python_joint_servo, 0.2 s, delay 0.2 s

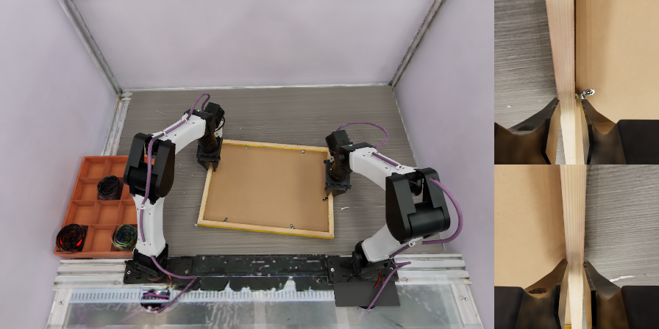R joints 12 90 50 -40 3 19, 248 -246 25, 17 -1 -99, -12 -99 -1, 15. L joints -22 120 88 -52 -1 -14, 354 162 25, 10 -2 -99, -12 -99 1, 21. Camera -172 15 954, 50 2 -87, -1 -100 -2
right.servo_j([0.207, 1.573, 0.870, -0.700, 0.052, 0.334])
right.gripper.move(0.015)
left.servo_j([-0.378, 2.096, 1.536, -0.912, -0.024, -0.246])
left.gripper.move(0.021)

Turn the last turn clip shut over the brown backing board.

right.servo_j([0.217, 1.581, 0.871, -0.709, 0.063, 0.342])
right.gripper.move(0.000)
left.servo_j([-0.375, 2.110, 1.539, -0.874, -0.044, -0.242])
left.gripper.move(0.012)
